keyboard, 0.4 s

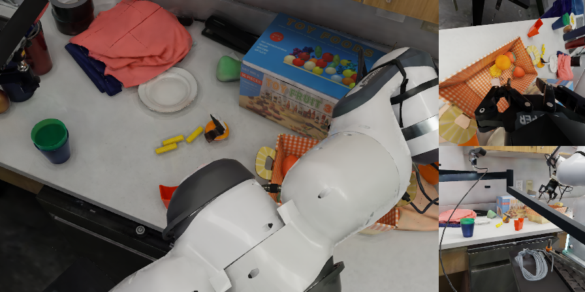R 235 905 569, -54 81 20, -55 -53 65, 70. Camera 1060, 0 84 55, 100 0 0

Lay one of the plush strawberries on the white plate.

> d1 f12 w3 x1
